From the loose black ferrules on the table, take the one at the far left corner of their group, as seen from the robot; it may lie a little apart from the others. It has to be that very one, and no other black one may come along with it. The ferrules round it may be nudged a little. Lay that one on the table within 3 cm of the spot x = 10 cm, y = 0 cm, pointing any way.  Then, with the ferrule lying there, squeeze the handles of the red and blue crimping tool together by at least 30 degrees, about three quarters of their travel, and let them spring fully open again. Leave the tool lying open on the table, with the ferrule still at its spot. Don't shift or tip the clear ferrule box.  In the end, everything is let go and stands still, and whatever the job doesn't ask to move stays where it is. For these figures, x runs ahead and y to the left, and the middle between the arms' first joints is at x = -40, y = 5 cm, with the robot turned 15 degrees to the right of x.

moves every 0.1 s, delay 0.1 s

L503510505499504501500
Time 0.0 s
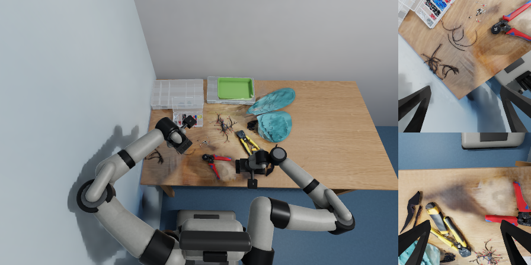C563 R559758324503600499400503505089e616694264 L474714348502596529572519433089e428650277

L506520510498509501500
L509531514497512501488
L510536512496513502488e505513520
L510531511496512502494e508508516
L511527513497512501493
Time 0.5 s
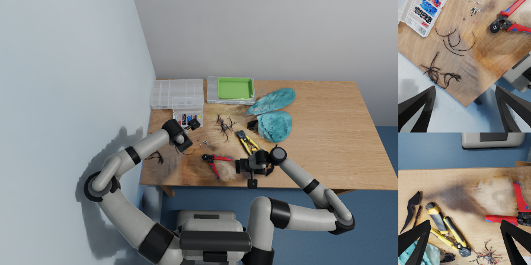C563 R559758324503600499400503505089e616694264 L477726353503597525559518421077e428655284

L510526518498513501493
L509529513497512501500
L510531512496512502493
L510532514496512502493
L509530514497511501500
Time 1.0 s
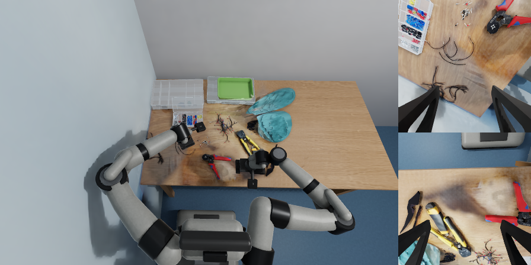C563 R559758324503600499400503505089e616694264 L481739361505598520540517410065e432660291

L509530512497512501493
L509531515497513502493
L509529513497511502500
L511531512497512501492
L510532514497513501492
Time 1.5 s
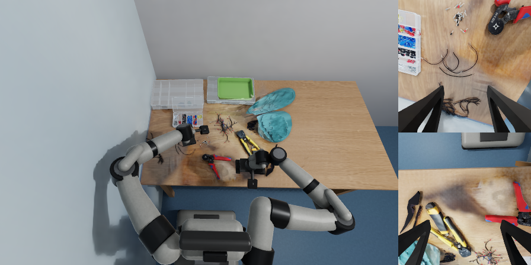C563 R559758324503600499400503505089e616694264 L485755368506599515517514402052e439667299

L508531513497511502500
L509531511496511502493
L511532513496513502493
L509530512497512502500
L510532511497512502493
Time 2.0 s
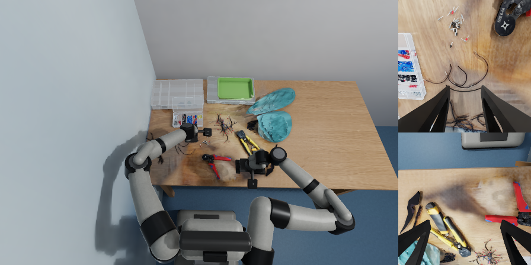C563 R559758324503600499400503505089e616694264 L489769376504599509495509401040e447676306

L511533513497513502493
L510531512496511501500
L511530510496511501487
L511526512497510501487
L511524510498509500493
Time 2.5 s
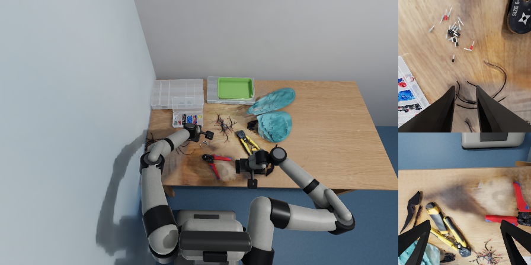C563 R559758324503600499400503505089e616694264 L491784382501600504474504403019e456687310

L510520506498507500500
L508516505498506500500
L507513505498505500500
L506511504499503500500
L506510502499502500500
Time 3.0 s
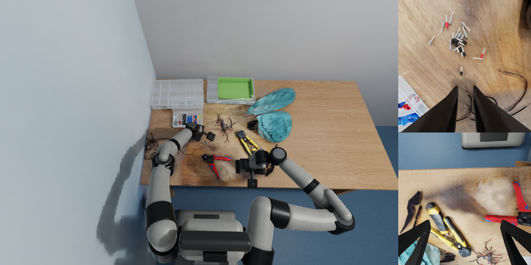C563 R559758324503600499400503505089e616694264 L494791386500600502464502407019e464694312

L505508502499503500500
L504507502499503500500
L504507502498502500500
L504508502498502499500
L504506500
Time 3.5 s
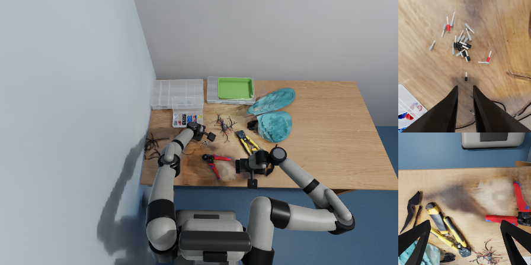C563 R559758324503600499400503505089e616694264 L495794388500600501460501408019e469697313

L503504498
L502502498
L501501499
hold
hold
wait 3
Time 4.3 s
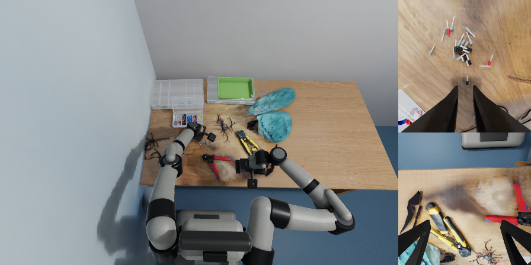C563 R559758324503600499400503505089e616694264 L496795387501600500459500409019e471698313

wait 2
L500503500
L499506499
L499505499
L499505499
L498505500
L499504500
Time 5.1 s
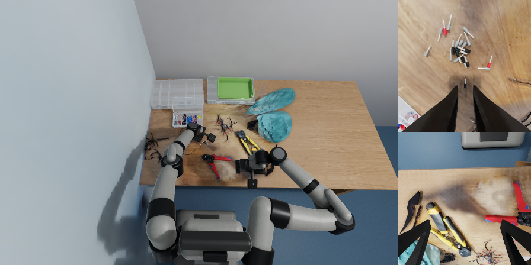C563 R559758324503600499400503505089e616694264 L495797387501600499460500408019e471699313

L499504501
L500504502
L501505501
L502505500
L502504501
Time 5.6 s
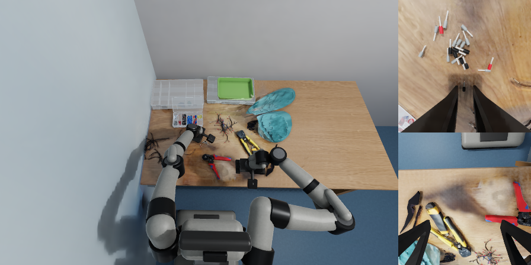C563 R559758324503600499400503505089e616694264 L495799387501600499460499408019e472701313

L501504502
L500504501
L501504500
L500500500
hold
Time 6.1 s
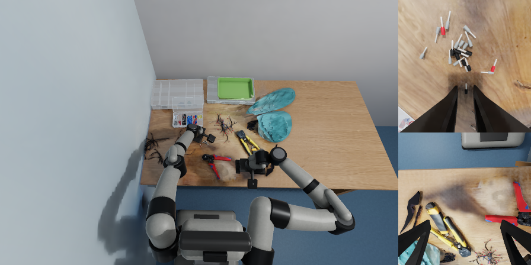C563 R559758324503600499400503505089e616694264 L495800387500600500460500408020e474701313

hold
hold
hold
L499499501
L499499501500500500480
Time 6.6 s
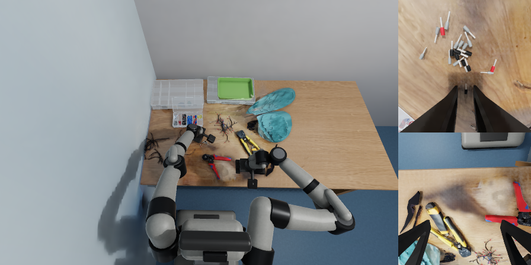C563 R559758324503600499400503505089e616694264 L495800387500600500459500409020e474701313

L499499501500499500480
L500500500500500500492
hold
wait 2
L501488500
L501477500
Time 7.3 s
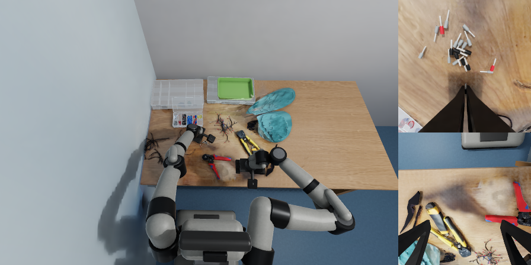C563 R559758324503600499400503505089e616694264 L495800386500600499459499409003e473701313

L500479503
L496487506
L497498501
L498501498
L500501498
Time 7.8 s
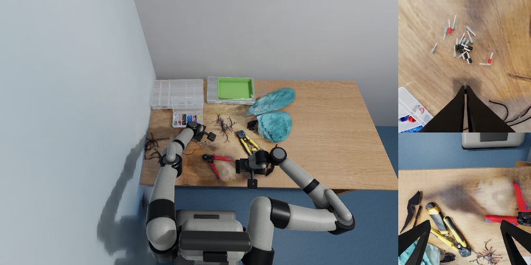C563 R559758324503600499400503505089e616694264 L496794388501600501459501409003e470697313

L498501499
hold
hold
hold
L497500490500505500497
L494499480500510500497
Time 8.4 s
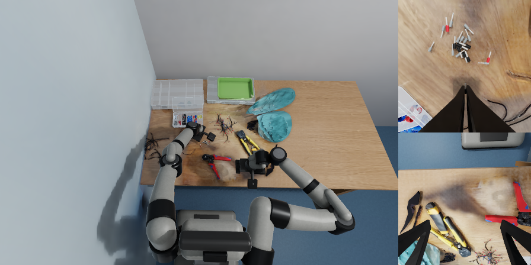C563 R559758324503600499400503505089e616694264 L495794386500600500458500409003e469697313

L490499479500512500497
L486496488502510501497
L492497490502508500497
L497498492501506499497
L500502496501503499497
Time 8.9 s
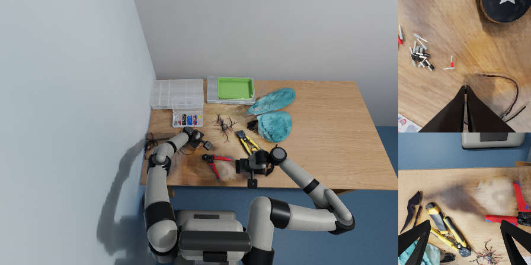C563 R559758324503600499400503505089e616694264 L491796377499600499444499417003e459693311

L501504499
L499506499
L499507498
L500509497
L500508498
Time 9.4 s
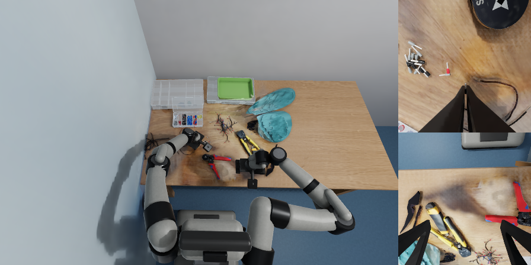C563 R559758324503600499400503505089e616694264 L491798375501600499442500418003e458694311

L499506499
L498503501500501500514
L499501502500501500510
L500500501501501500508
L502499501
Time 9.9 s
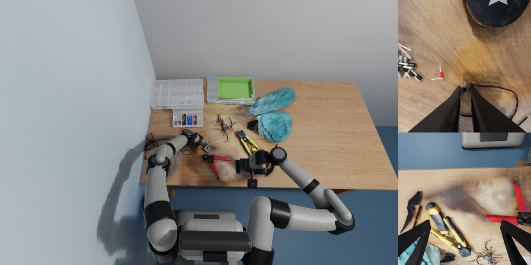C563 R559758324503600499400503505089e616694264 L490800375500600499442499418012e458695311

L501499502
L501499501
L500499502
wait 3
L500488500
L500476500
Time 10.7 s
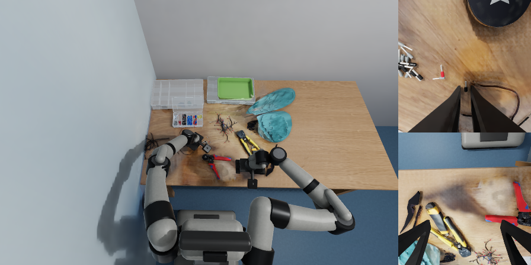C563 R559758324503600499400503505089e616694264 L491799375500600500441500419012e457693311

L510468494
L515467487
L525483477499500501540
L527495477499500501540
L525502478499499500540
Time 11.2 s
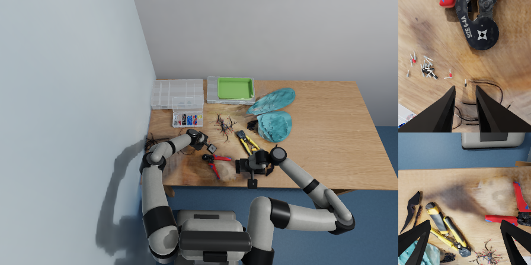C563 R559758324503600499400503505089e616694264 L498788370500600501442500419036e455685310

L528503477499500499540
L527501479500500500532
L524501481500500500517
L518501485
L513501489
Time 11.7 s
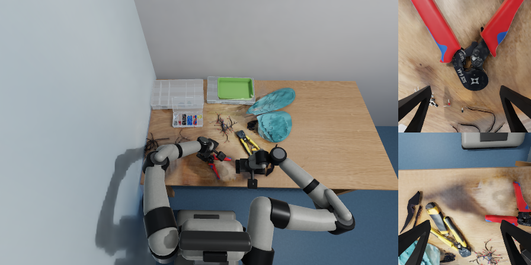C563 R559758324503600499400503505089e616694264 L511790358500600500441500419089e458684310

L511501491
L511501491
L509501491
L507501493
L506500493
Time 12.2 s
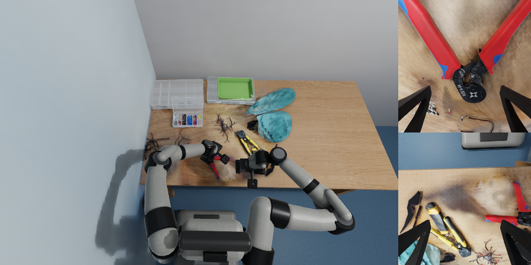C563 R559758324503600499400503505089e616694264 L514790356500600500442500419089e460685310

L507500493
L507501493
L505501495
L503501496
L501501497
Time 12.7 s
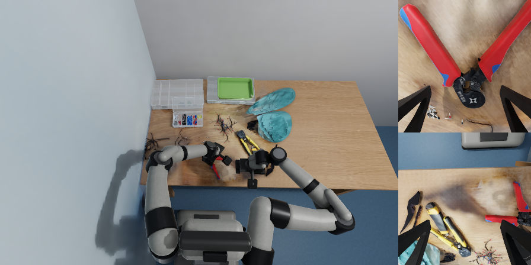C563 R559758324503600499400503505089e616694264 L517790354500600501442500419089e461685310

L500501497
L500501497
L500501497
hold
hold
hold
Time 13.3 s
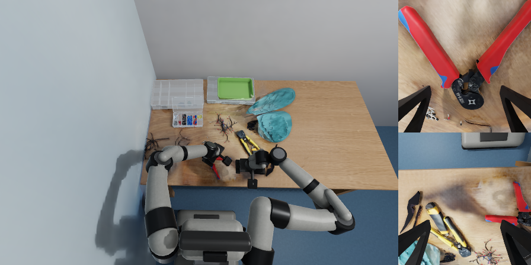C563 R559758324503600499400503505089e616694264 L517790353500600500442500419089e461685311

hold
L501503500
L501505500
L501506500
L499508500
L498509501
L498508501
L499508500
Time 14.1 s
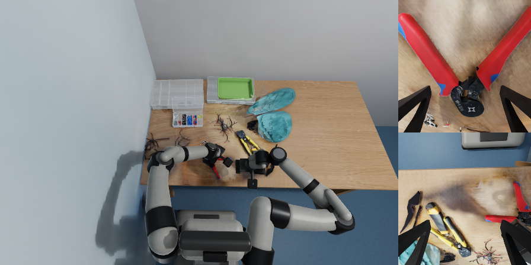C563 R559758324503600499400503505089e616694264 L518793352501600499442499419089e462687311

L499508501
L499508502
L499508502
L498508501
L499508500
